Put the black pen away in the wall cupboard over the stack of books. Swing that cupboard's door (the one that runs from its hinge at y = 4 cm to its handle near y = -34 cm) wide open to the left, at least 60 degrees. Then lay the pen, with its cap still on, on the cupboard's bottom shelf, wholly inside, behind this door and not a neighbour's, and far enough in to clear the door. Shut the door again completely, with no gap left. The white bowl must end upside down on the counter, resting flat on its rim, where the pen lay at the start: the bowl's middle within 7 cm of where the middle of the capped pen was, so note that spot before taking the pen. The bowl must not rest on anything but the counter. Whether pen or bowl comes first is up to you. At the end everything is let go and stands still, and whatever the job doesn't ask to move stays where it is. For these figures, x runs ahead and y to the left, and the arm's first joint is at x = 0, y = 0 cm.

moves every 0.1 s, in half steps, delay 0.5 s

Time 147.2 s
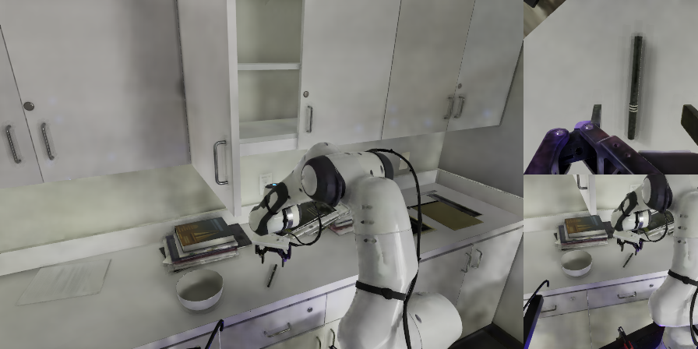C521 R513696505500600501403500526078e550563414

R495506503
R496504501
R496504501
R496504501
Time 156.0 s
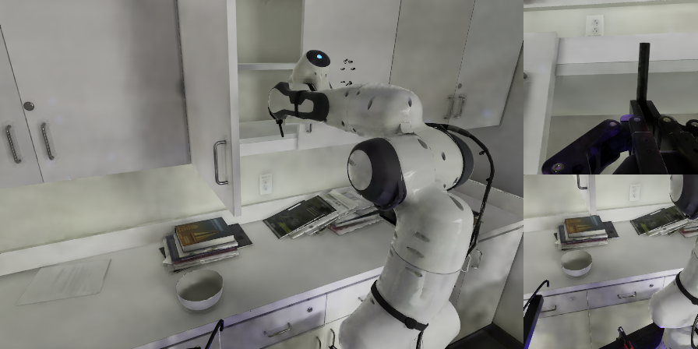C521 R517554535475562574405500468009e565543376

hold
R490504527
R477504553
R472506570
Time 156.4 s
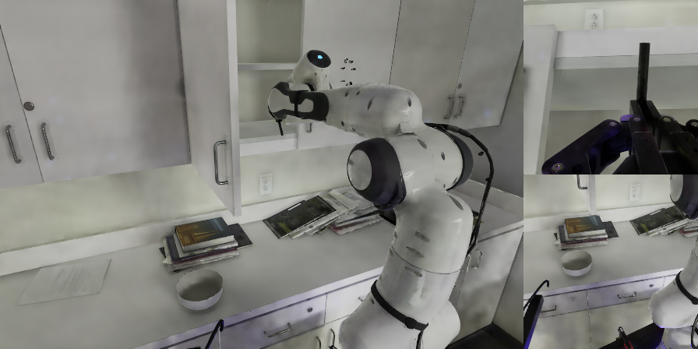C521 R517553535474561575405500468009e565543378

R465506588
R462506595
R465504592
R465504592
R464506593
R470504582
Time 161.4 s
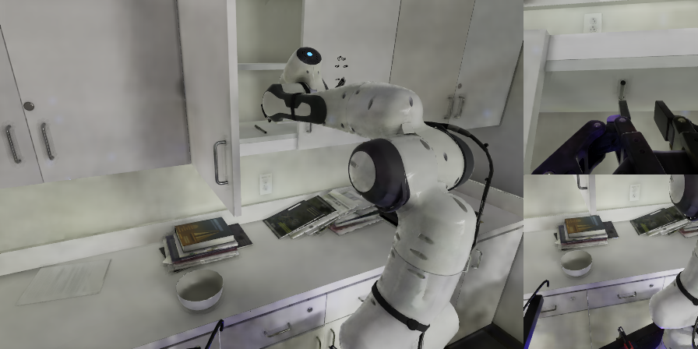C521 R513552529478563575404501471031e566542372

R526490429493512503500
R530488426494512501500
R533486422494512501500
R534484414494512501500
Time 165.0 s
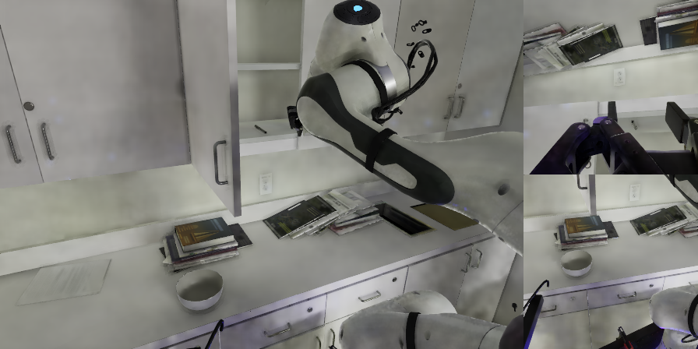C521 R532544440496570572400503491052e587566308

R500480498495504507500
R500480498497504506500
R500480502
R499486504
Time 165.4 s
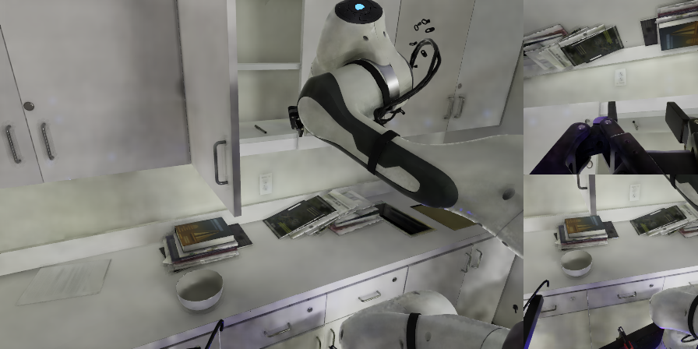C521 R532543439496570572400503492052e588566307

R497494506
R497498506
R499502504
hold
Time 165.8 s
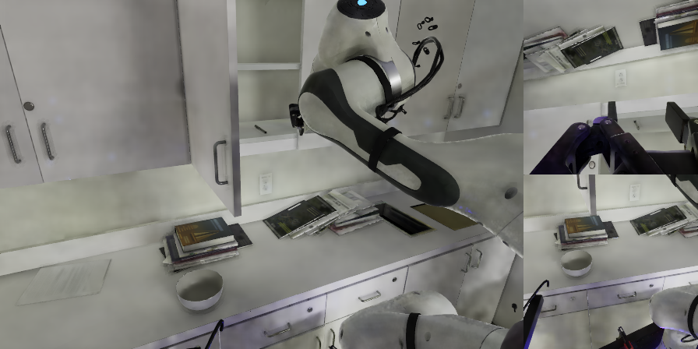C521 R533541438495570571400500494052e587566308

hold
hold
hold
hold
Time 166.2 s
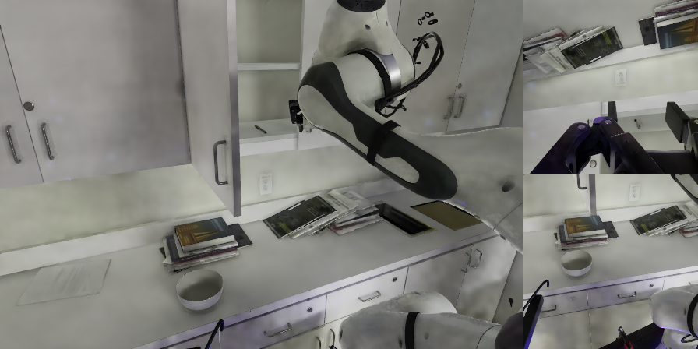C521 R532541439496571571400500494052e586565308

hold
hold
hold
hold
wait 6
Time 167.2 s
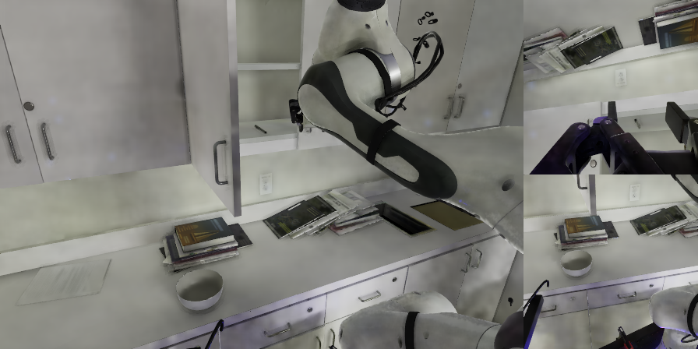C521 R532541439495571571400499494052e586565308

hold
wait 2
R479492478496500499492
R463486455492500499492
R448480437488502500495
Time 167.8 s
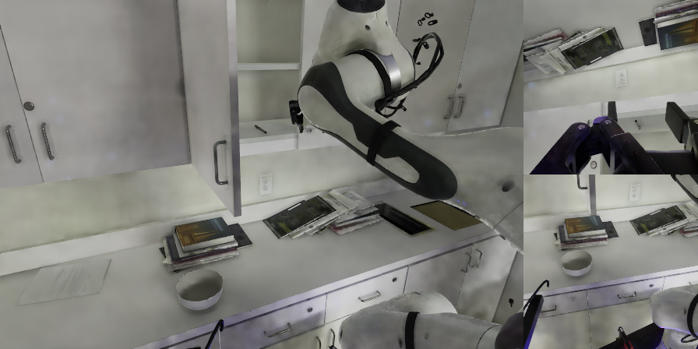C521 R532541438496571571400500494051e586565308

R435472425486504500492
R431470424486506502492
R430470430484506501492
R427470437486508502491
R424472443486510502492
R424472447488512500494
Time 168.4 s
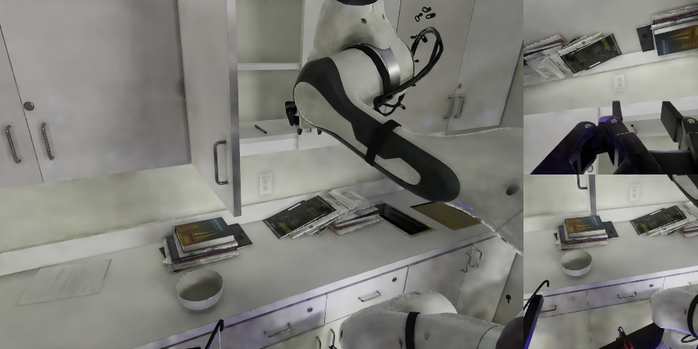C521 R528540431496573568400500494044e586565308

R419474450490514500492
R415476452492516501492
R414478456492518501492
R411482459496520501491
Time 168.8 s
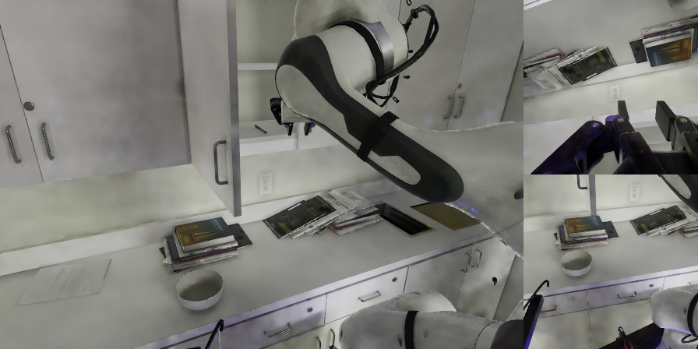C521 R518537418498577563400500496028e582563309

R407482464498522502492
R408484467500522502494
R404486470502522502492
R403486474502522502492
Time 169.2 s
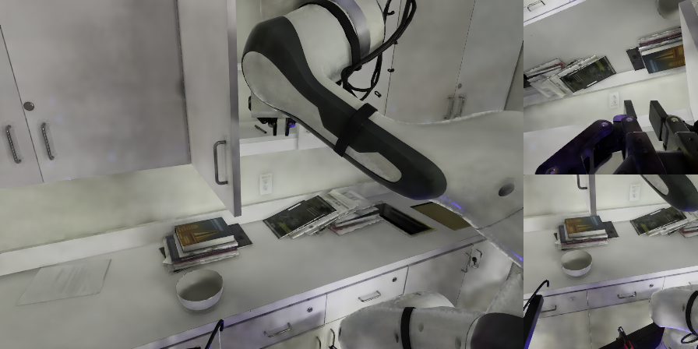C521 R507536409502579561400501503018e576561311

R405486476502522502492
R408484507504522501495
R413482536506520501500
R424482554508518501500
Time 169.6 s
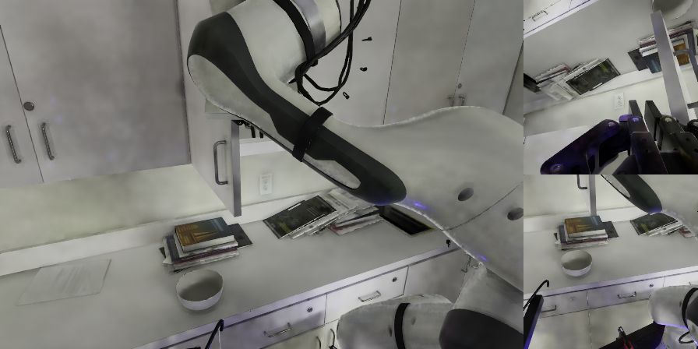C521 R496535403508578562401501511012e568559313

R445482578508514501500
R459480591510510502500
R466478594510506502500
R500478585510504504500
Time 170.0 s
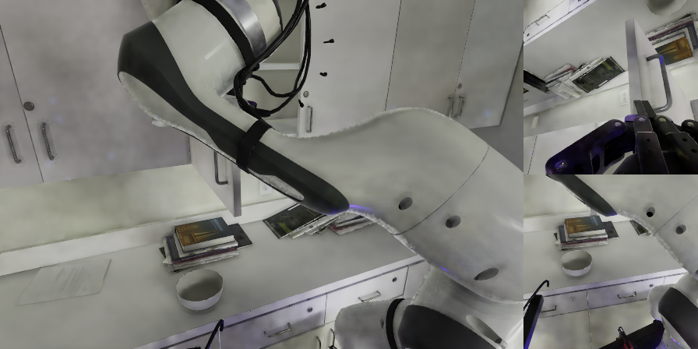C521 R481536402515575565402501522000e556557317

R530480576508502503500
R534482554506500503500
R549488549506494501500
R563492549506488499500
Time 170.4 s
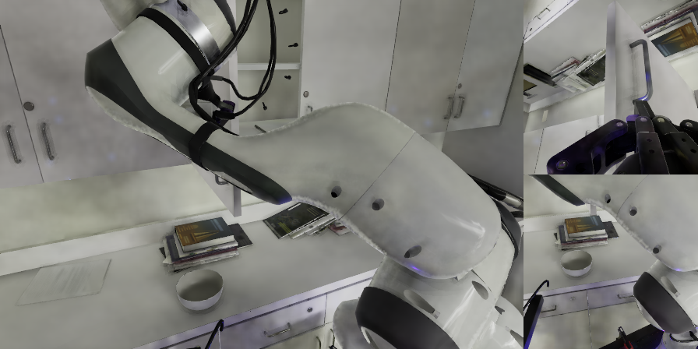C521 R477536413520572566404502527000e550555322

R580492556509486497500
R573494548509490497500
R577496551509490495500
R576498555509490495500
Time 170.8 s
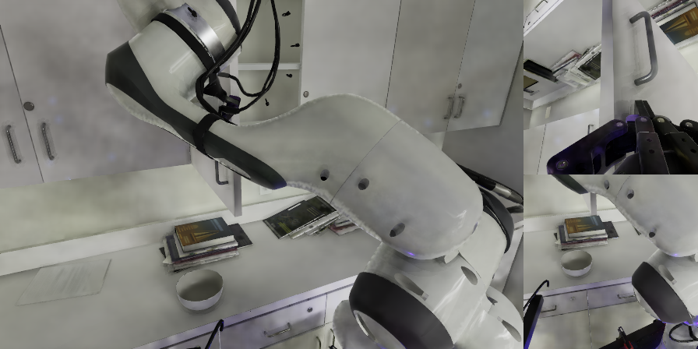C521 R481534419520572567404500529000e551554323

R579498560511488496500
R567498551509490495500
R568498556509488495500
R567498562509488495500
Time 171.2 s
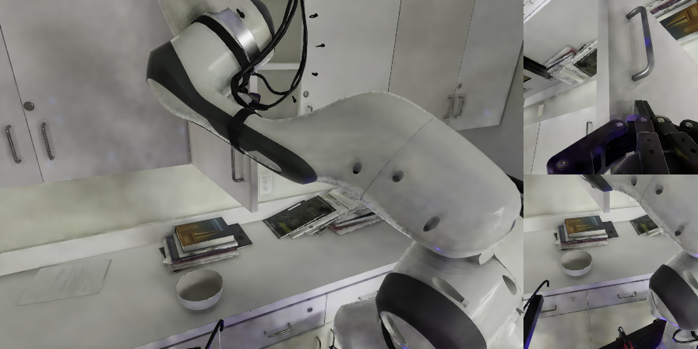C521 R491534426516571568403499524000e558555320

R572498568511486496500
R559498558509488495500
R559500562509488495500
R558498566509488495500
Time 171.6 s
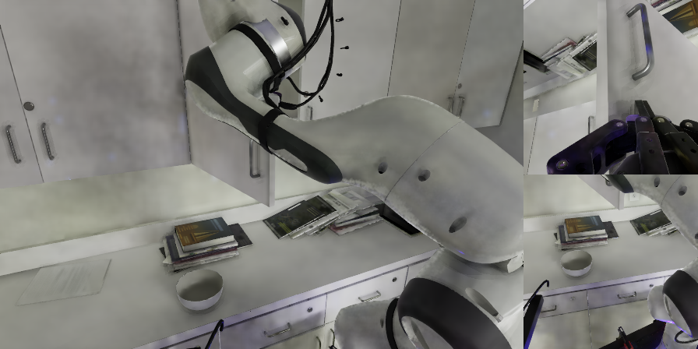C521 R502533434512569571402498519000e564556317

R561498575511488496500
R551498563509490495500
R550498569509488495500
R547498573509488495500
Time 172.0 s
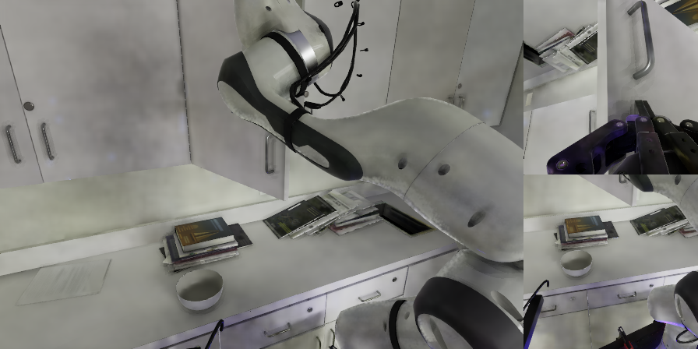C521 R510533441510568573401498515000e568556316

R550496581509486495500
R539496571507488495500
R538498577507488497500
R533496584507486497500
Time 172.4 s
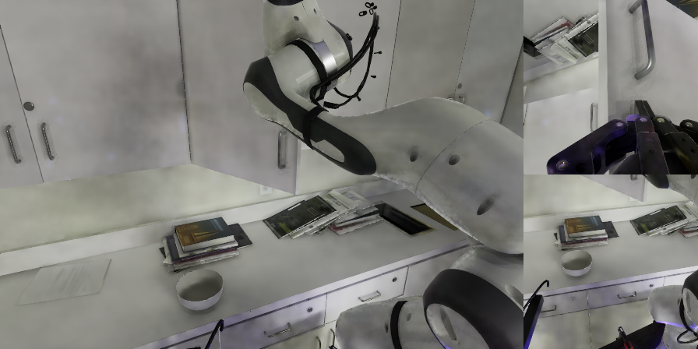C521 R520534451506566575401498510000e571556317

R535496595507486497500
R527496581507488495500
R526496587507488495500
R524496591507486495500
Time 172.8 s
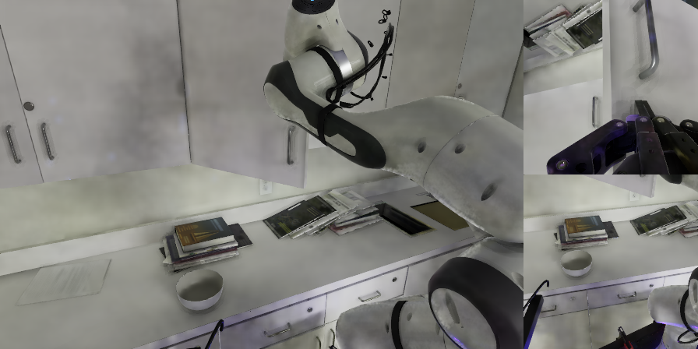C521 R527534460503564577400498505000e573555319

R524494599509486497500
R518494586507488497500
R516494590507488497500
R511492595507486497500
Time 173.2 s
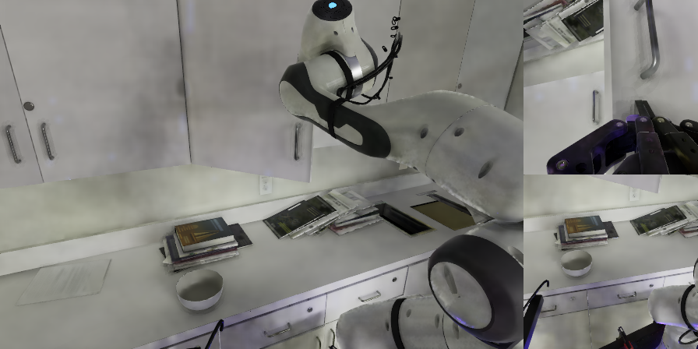C521 R532534470500563578400498501000e575552323

R510488603509486497500
R506488590506488499500
R502486598506488499500
R500486601506486499500
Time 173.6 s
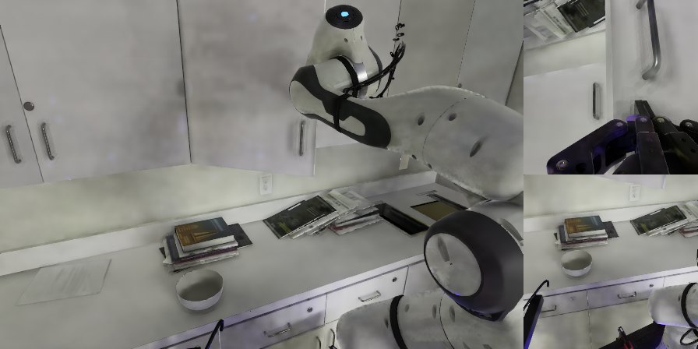C521 R537535481496561579400498496000e576550329

R498484611506484499500
R496484597506486501500
R491484602506486501500
R489484606506486499500
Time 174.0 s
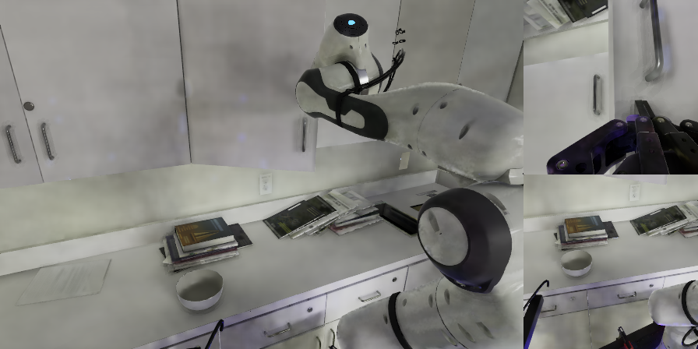C521 R540535494493559581400499492000e577546337

R488484613508486499500
R486484599508488499500
R481484604508488499500
R478484608508488499500
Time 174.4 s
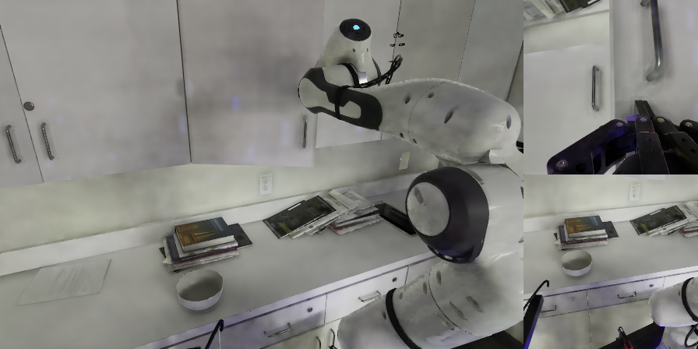C521 R542535504489558581401499487000e577544345

R477484616508486499500
R478484600508488499500
R473484605509488497500
R470484609509488497500
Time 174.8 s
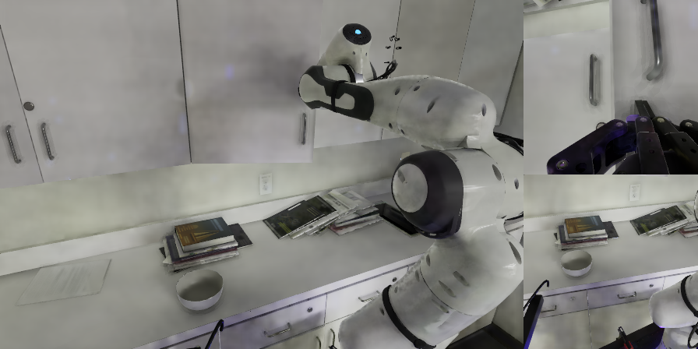C521 R542535518484556581402498481000e575542357

R468484608508488499500
R469484600508490499500
R469484592509492497500
R471486580509492497500
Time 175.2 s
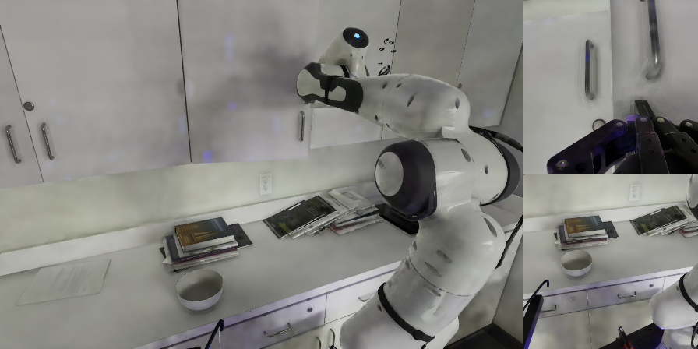C521 R540535530479555581403498476000e572542368

R473486568509494497500
R476486559507494497500
R482488548507496497500
R483488542504496499500
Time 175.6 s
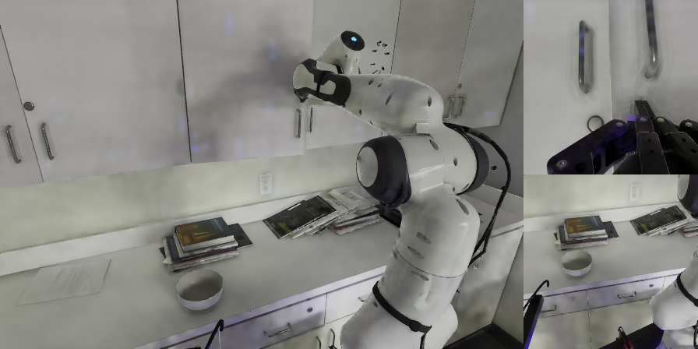C521 R537535541475553581404498472000e568543378

R484492538
R484494536
R484496536503496496500
R486498536503496496500
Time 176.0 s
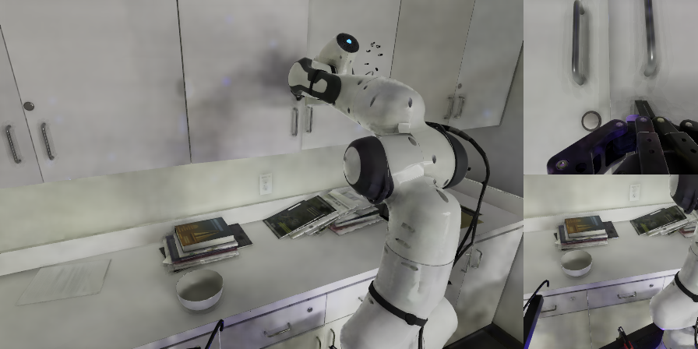C521 R535534546473552581405498470000e565545384

R487498530
R490498525
R493498519
R493498515
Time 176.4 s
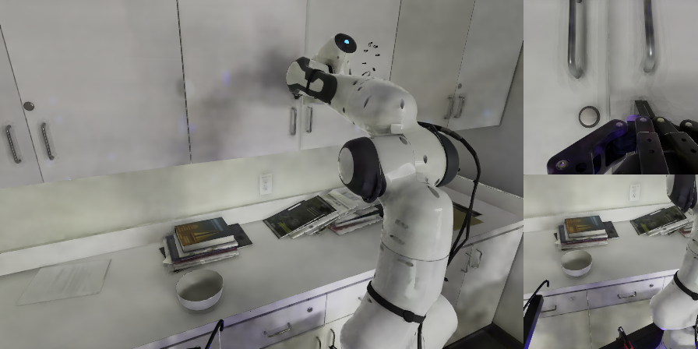C521 R534533550473550582405498469000e564546387

R496500513
R496500513
R496502512
R496502510
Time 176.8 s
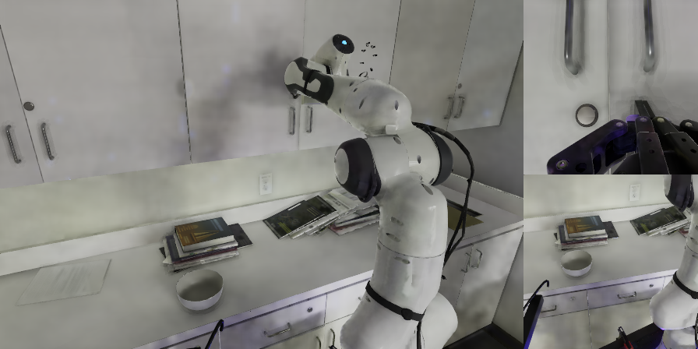C521 R533533551473550582405499469000e563546389

R496502510
R496502510
R496502510
R496502510
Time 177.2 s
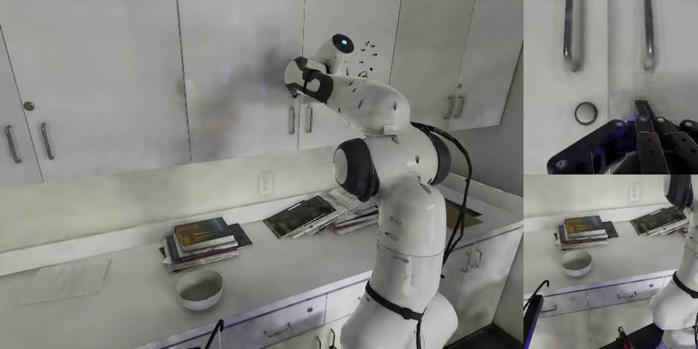C521 R533533552472550582405499468000e563547390

R507502483
R520502455
R530504428
R530504426
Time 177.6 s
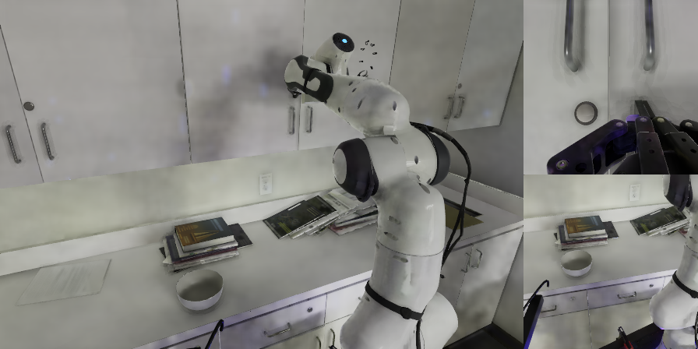C521 R533533552472551581405500468000e563546389

R521520408498498500514
R509538398494496497500
R498554390492496497500
R479570393489494494495
R465582401487494496494
R456590408485494495500
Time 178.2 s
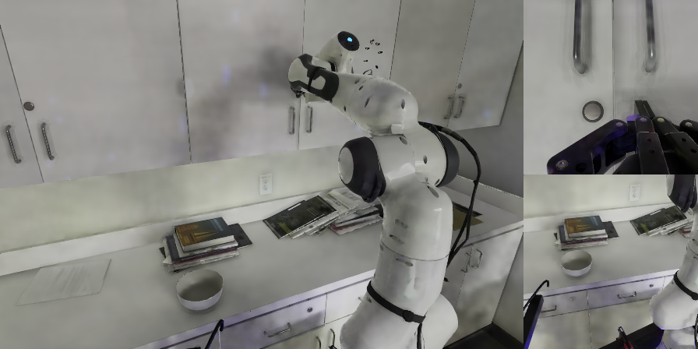C521 R537532546472551581405499468003e566545384

R463574427488496498500
R463572429486498498505
R463574429486498498505
R460582425482498497500
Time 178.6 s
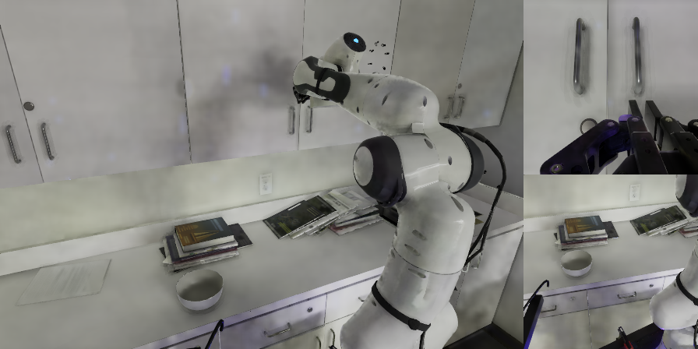C521 R536539536471556578406501465008e569543375

R467566432486498498500
R467566430486498498506
R468570426485498495506
R462580421483496495500
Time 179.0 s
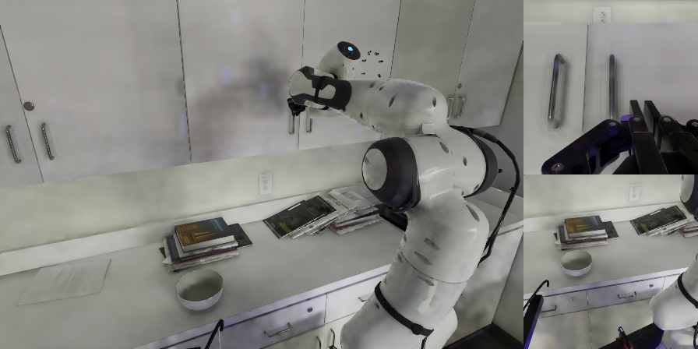C521 R530550529470562572408500461013e571542370

R469564430487498496500
R469566430487498496505
R467570428485498495505
R462580423483498495500
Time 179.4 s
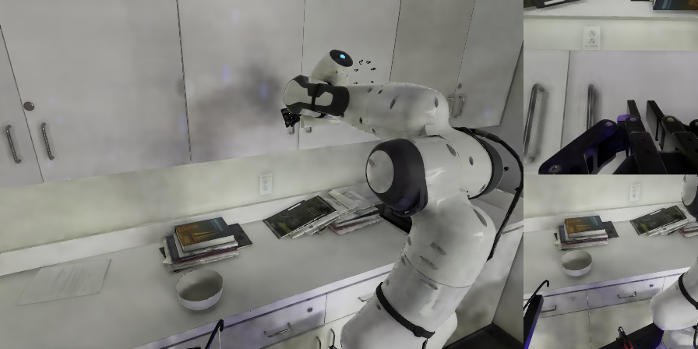C521 R525558525469567568409499459019e571542368

R471562432487500496500
R471564432487500496505
R469568428485498493505
R466576423483498493500
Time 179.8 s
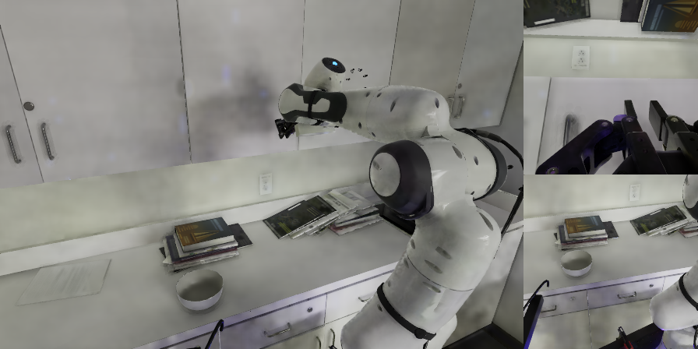C521 R520568519469572562410498456024e571542366

R474560433487500494500
R472562433489500494505
R473566431487500494505
R468576424485498493500
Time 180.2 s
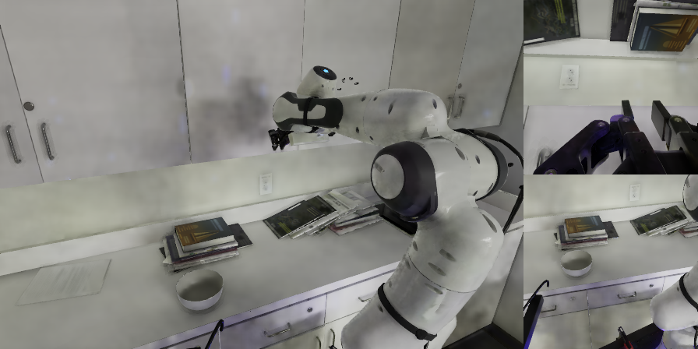C521 R514577513469577555411497454029e571542365

R474560433489500494500
R474562433487500494505
R473566431487498494505
R469576428485498493500
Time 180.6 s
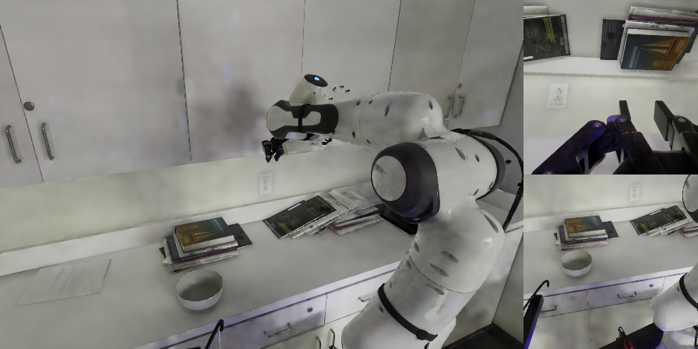C521 R508588507469582548413495451034e571542364

R475560439489500494500
R473564441487500494505
R469568440487500494505
R464578437485498493500
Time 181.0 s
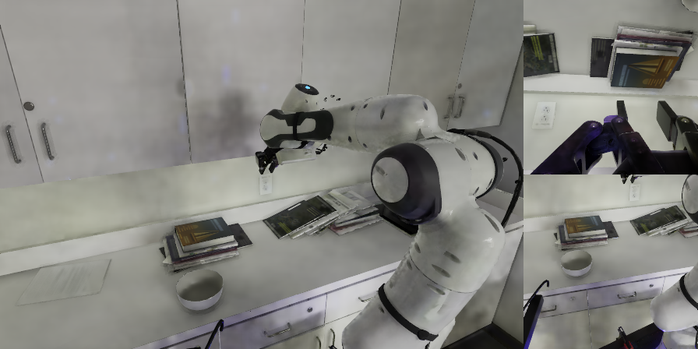C521 R503597501470586541414494449039e570542364

R472564447487500494500
R470568447487500494500
R470570447485500495500
R465580442483500495500
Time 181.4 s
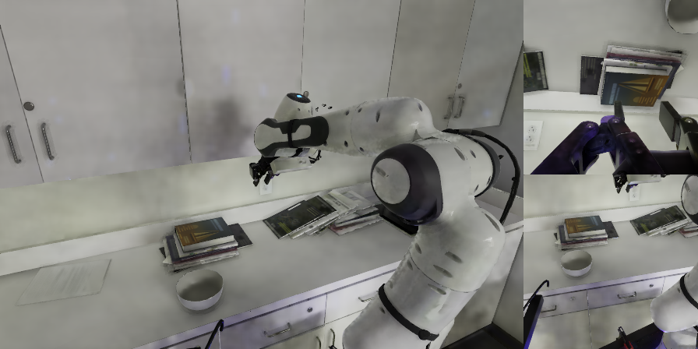C521 R499604495471589535415493447045e570542365

R472564451487500496500
R471568453487500496506
R469572452487500496506
R466582450485498495500
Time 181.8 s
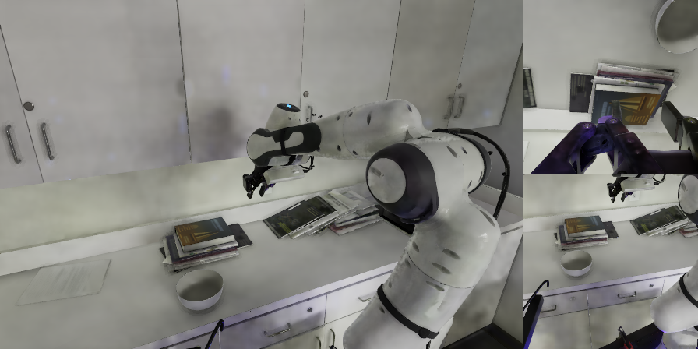C521 R493615490473593527417492445044e567542367

R473566455488500496500
R472570459487500494500
R472574461487500494500
R466582460485498493500
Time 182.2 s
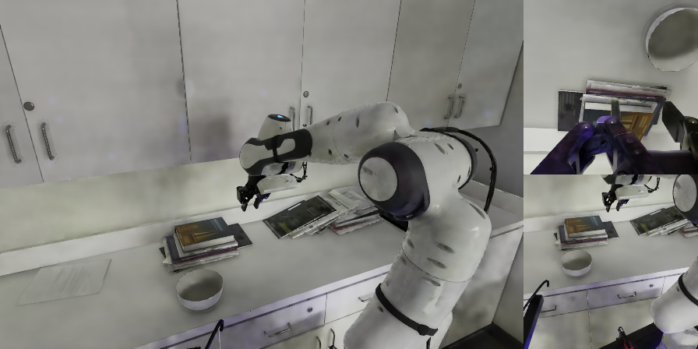C521 R489625485475595520418490444051e565542371

R473566465488500496500
R471568469488498496500
R470570473488498496500
R464578474488496496500
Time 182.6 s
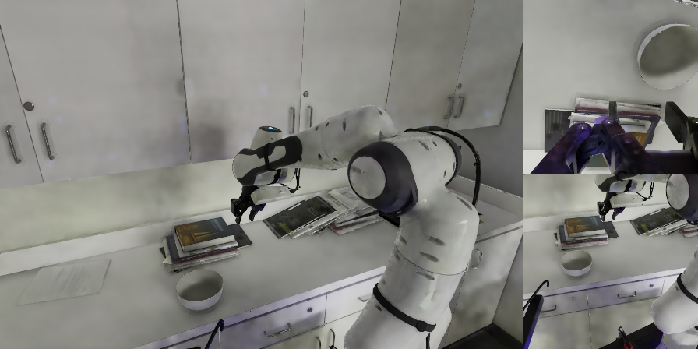C521 R484636482477597512419488443051e561543375

R471562479490496496500
R468566483490496496500
R466570482490496496500
R463578480488494496500
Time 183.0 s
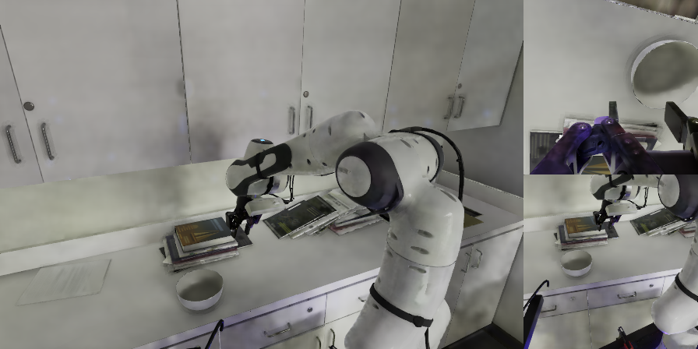C521 R480647478479598504419485443051e556545381

R468562483492494497500
R468566483492494497500
R468570483492494497500
R467576480490496496500
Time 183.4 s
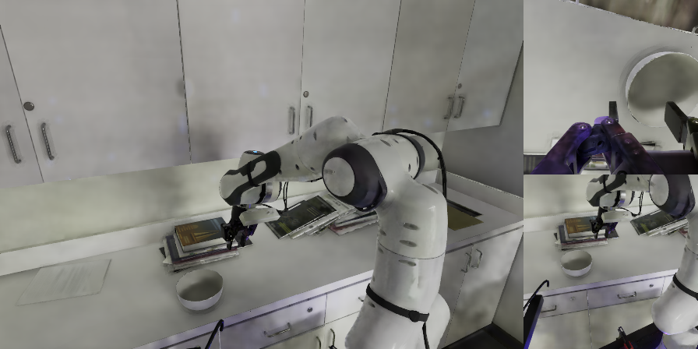C521 R476658476481598497420483442051e551547387

R472564483492496497500
R476558486
R482548489
R484542489
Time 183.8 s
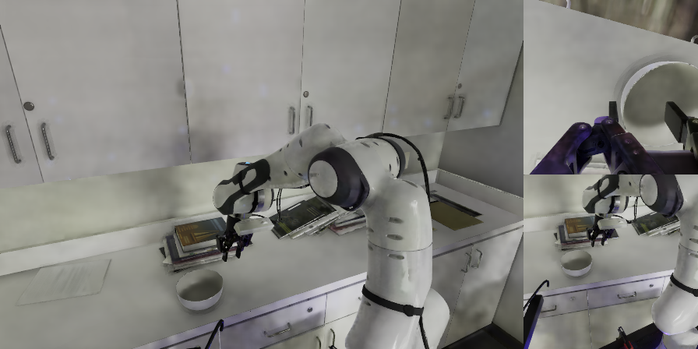C521 R473669474483598491422481441051e546551393

R485536490
R488530488
R490522488
R490518488
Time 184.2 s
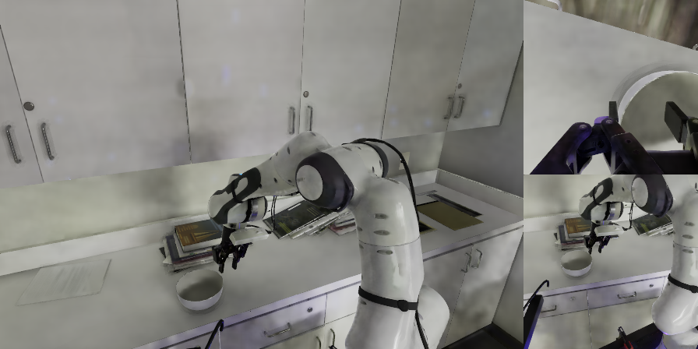C521 R470679473485598486422480441051e542555398

R492516489
R492516489
R492516489
R494512489
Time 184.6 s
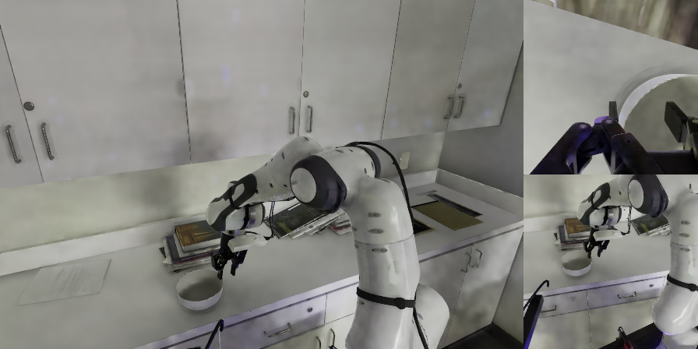C521 R469684472485598486422480441051e540557400

R494506489
R494500489
R495498491
R495496491
